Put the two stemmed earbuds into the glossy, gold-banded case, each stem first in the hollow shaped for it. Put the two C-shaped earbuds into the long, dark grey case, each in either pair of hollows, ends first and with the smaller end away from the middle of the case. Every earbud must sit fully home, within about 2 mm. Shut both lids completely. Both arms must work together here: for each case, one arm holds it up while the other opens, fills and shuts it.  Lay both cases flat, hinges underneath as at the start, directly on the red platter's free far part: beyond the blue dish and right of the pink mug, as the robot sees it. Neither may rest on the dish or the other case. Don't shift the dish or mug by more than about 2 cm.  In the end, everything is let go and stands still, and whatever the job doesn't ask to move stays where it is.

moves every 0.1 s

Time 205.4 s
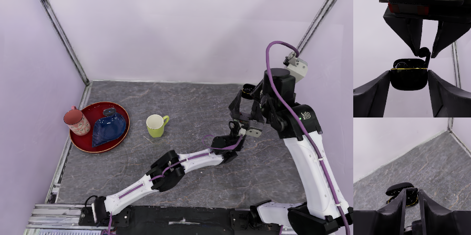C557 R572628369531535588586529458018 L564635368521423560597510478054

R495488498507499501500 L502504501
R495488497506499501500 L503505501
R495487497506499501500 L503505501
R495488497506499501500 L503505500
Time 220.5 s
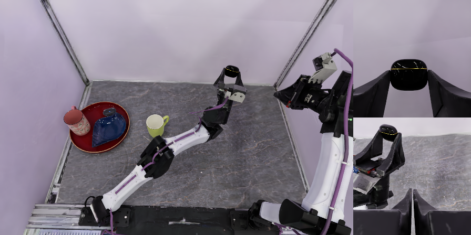C557 R583627361468537587592535519000 L553638399525438574597514479054

R498490496504498498500 L487543545483498507490
R499493498503499499500 L490540538486498506490
R500497500 L486542539485497505490
R501498500 L483542539485497505490
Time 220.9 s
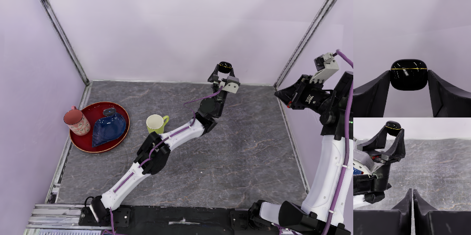C557 R582625361467535588592533522000 L549642408526445579597516480054

L479543542483497504490
L481537535486497503490
L477538536485496503490
L476540535485496502490
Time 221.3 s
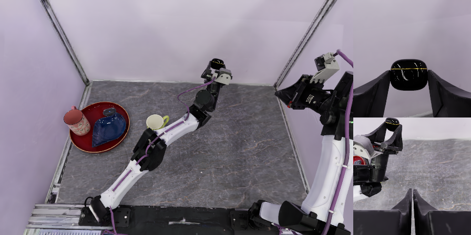C557 R582625361467535588592533522000 L542646418525454585597516480054

L473543537483496502490
L478540530486496502490
L473542531485495502490
L471543531484494502490
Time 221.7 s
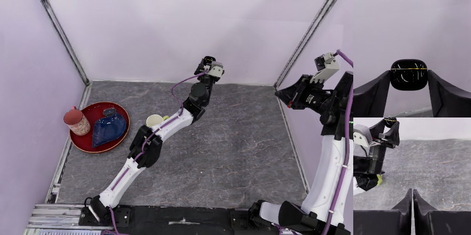C557 R582625361467535588592533522000 L536649425523461589597515482054

L467545532483494501490
L472541527485494501490
L468541527485493500490
L465542526484493500490
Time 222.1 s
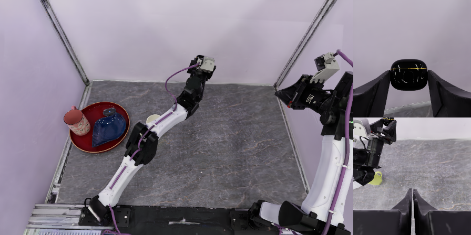C557 R582625361467535588592533522000 L528654433520470593598514484054

L461544527483492500490
L467539522486493500490
L463539522486492499490
L462542521485492499490
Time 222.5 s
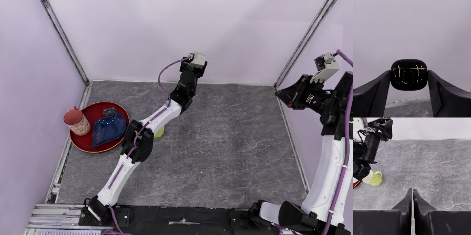C557 R582625361467535588592533522000 L520658439515478596598512487054

L458545522483491498490
L464540518486492499490
L460540517486491498490
L458540515486490498490
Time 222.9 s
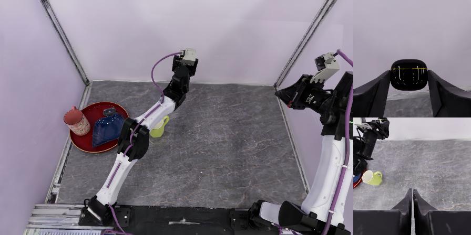C557 R582625361467535588592533522000 L510663444511488599599509491054

L455541515484490497490
L462537513487491498490
L458539512486490498490
L456539511486489497490
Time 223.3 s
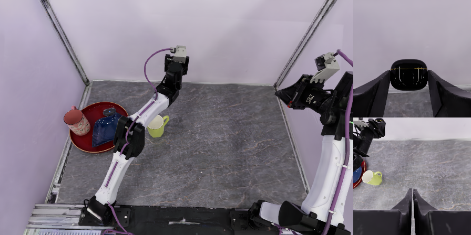C557 R582625361467535588592533522000 L500668448505497600600507495054

L452540510485488497490
L460535508488490497490
L457536506488489497490
L454536505487488497490
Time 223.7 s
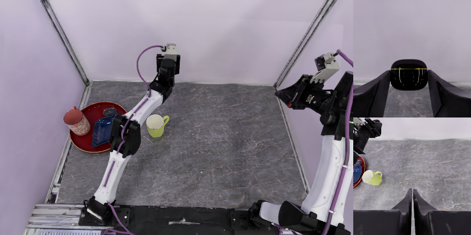C557 R582625361467535588592533522000 L490672450499506600600504501054

L450539503485487496490
L458535503488489497490
L454536502488488497490
L453536500488487497490
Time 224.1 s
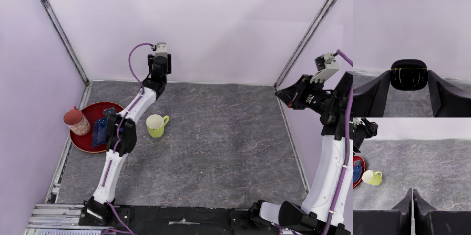C557 R582625361467535588592533522000 L478677452492516598600501508054

L449538498486486496490
L458535498488488497490
L454536495487487497490
L452535493487486497490
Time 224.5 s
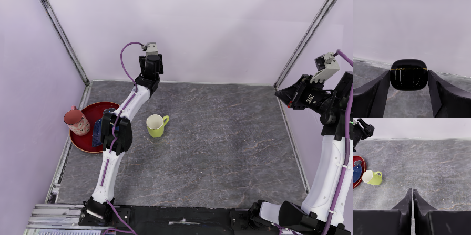C557 R582625361467535588592533522000 L467681452485525596599498516054

L448536491486485496490
L456532492489487497490
L453534491488486497490
L453536488488485497490
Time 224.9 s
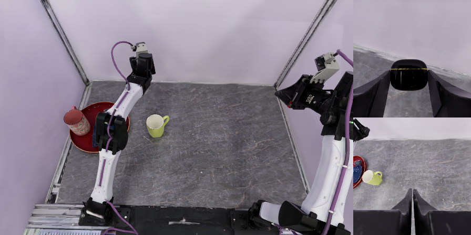C557 R582625361467535588592533522000 L456684451479533592597496524054

L449538486486484496490
L457533487489486497490
L454533485488485497490
L453532482488484497490
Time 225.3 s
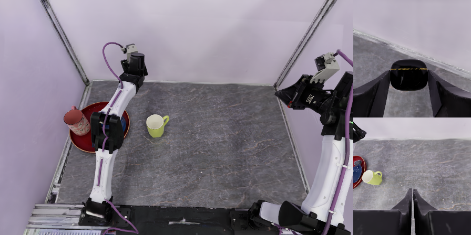C557 R582625361467535588592533522000 L447687449473540587595494532054

L449533479487483497490
L457530482489485498490
L454531480488484498490
L453533477488483497490
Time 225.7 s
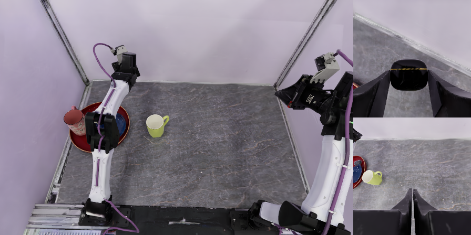C557 R582625361467535588592533522000 L435690445466549581590492542054

L450534473486482497490
L458530477489484498490
L456529474488483498490
L456529471488483498490
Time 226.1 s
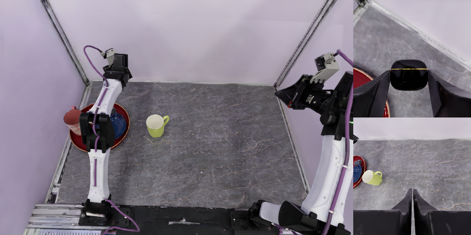C557 R582625361467535588592533522000 L425693441461556573585491552054

L452530467486481497490
L459528472488484499490
L457528469488483499490
L458526467488482499490
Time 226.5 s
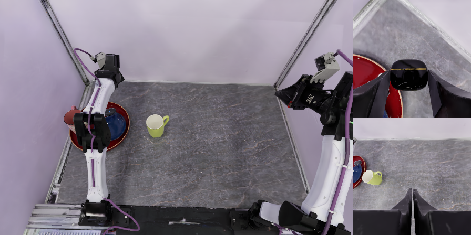C557 R582625361467535588592533522000 L416695436456562565579492561054

L455525462487481498490
L461524467488483499490
L460526464488482499490
L461528461487482499490
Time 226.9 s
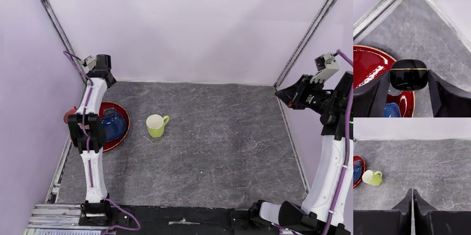C557 R582625361467535588592533521000 L407697429452568556571492570054

L459528457486480498490
L465526463487483500490
L467532466488484500490
L473537469489487501490
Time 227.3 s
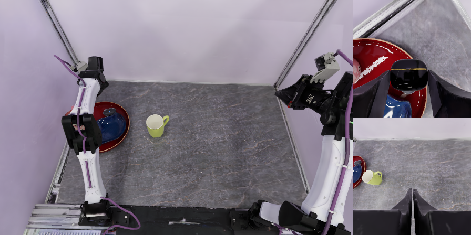C557 R582625361467535588592533521000 L398700422449574544561494579054

L477540470489488501490
L479535475490489502490
L482532484493491503490
L485530488494493504490
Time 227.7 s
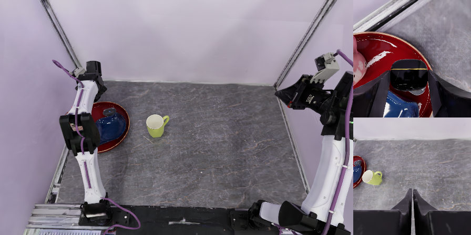C557 R582625361467535588592533521000 L395704417449577539557496582054

L487534488494494504490
L487532490495494504490
L487529491496494504490
L486525492496494505490
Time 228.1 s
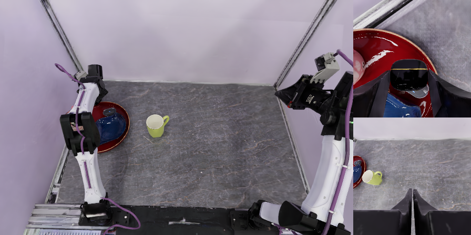C557 R582625361467535588592533521000 L396710416449578537557498582054

L486525492496494505490
L486526492496494505490
L487525491495494505490
L487524490495494505490
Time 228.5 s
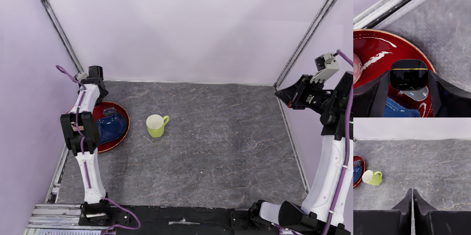C557 R582625361467535588592533521000 L396711417449577538556497582054

L487521490495495505490
L487521489494495505490
L487521488494495504490
L487519489494495504490
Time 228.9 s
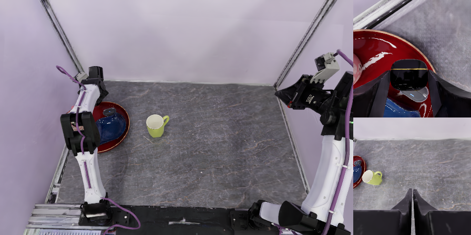C557 R582625361467535588592533521000 L395712417448577538556497583054

L488519489494495504490
L489516492495496503490
L493515494496497502490
L497515495496498501490
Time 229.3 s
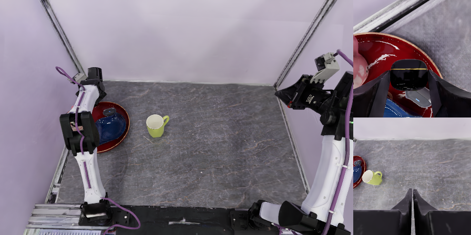C557 R582625361467535588592533521000 L392713415444575535553500585054

L500515497496499500490
L502513498
L503507499
L502500500
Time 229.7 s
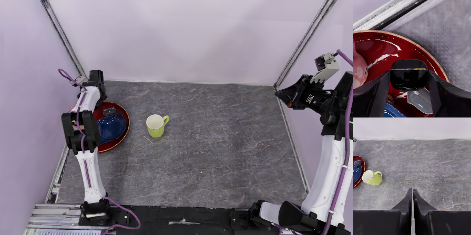C557 R582625361467535588592533521000 L392717414444576531552503585054

L502496500
L502495501
L502495501
L502495501
L502495502
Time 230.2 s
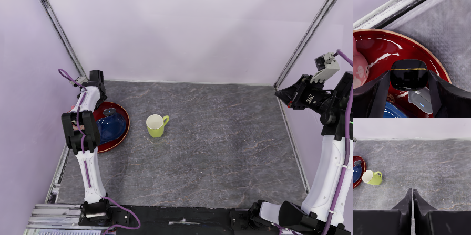C557 R582625361467535588592533521000 L392718414444577530552504585054

L502495503
L502495503
L502495503
L501495503
L501495503
L500496502
L501497501
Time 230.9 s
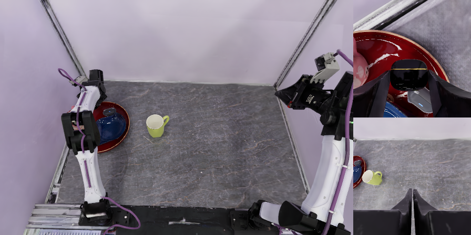C557 R582625361467535588592533521000 L392717414444577531552503585054

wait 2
L500501500
L500504499
L500505499
L500508499
L500511499
L500512499
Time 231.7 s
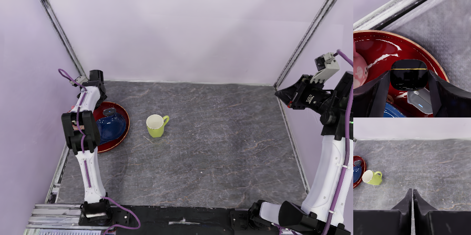C557 R582625361467535588592533521000 L392718414444576531552503585054

L500512499
L500513499
L500513498
L500515498
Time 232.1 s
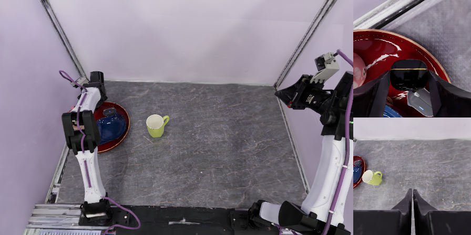C557 R582625361467535588592533521000 L392719414444576531552503585054

L500514498
L499514499
L499515498
L499515498
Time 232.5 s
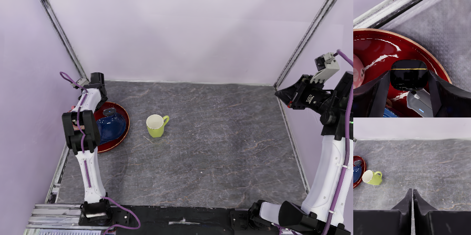C557 R582625361467535588592533521000 L392721414444576532552503585054

L499515498
L499516497
L499516498
L499517497
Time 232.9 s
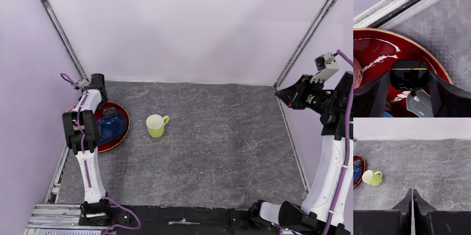C557 R582625361467535588592533521000 L392722414443576532552502585054

L499518497
L499519497
L499520497
L499521497
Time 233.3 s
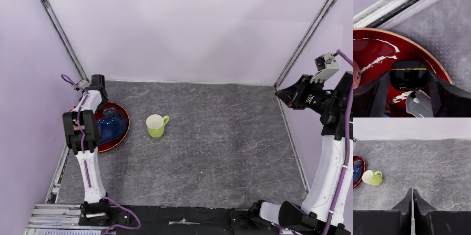C557 R582625361467535588592533521000 L392724414443576533552502586054

L499522497
L499521496498501499514
L499521496498501499514
L499521495497501499512
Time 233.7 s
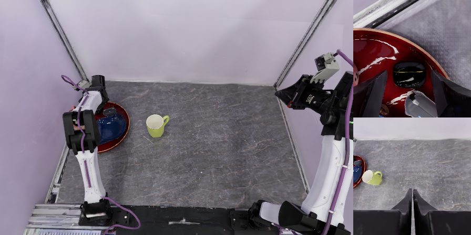C557 R582625361467535588592533521000 L392724415443575534552501586065

L499519495497501499500
L499518495497501499500
L499518494497501499500
L499517494497501499500
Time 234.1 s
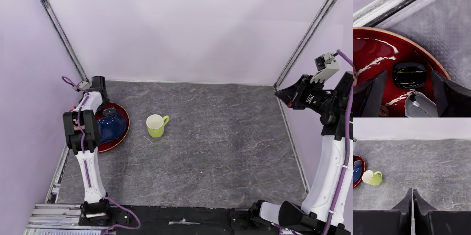C557 R582625361467535588592533521000 L392726414444576534552501585066

L499514496
L498509498
L498506499
L499504498
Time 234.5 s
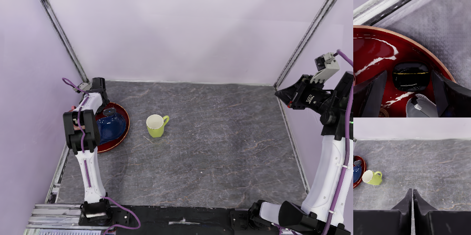C557 R582625361467535588592533521000 L392728414444576533552501585066

L500504498
L500500500500500500500
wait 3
L501494500
L502488499
L502482499
L503477498
L504463497
L506449498
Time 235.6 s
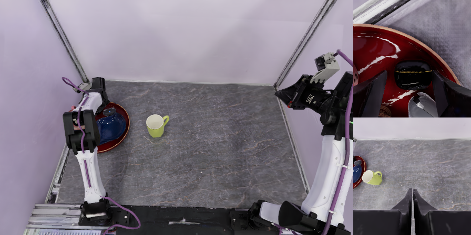C557 R582625361467535588592533521000 L392728413444577532553503585066

L508428499
L510411499504500501500
L510421499505500501500
L509437496505500501500
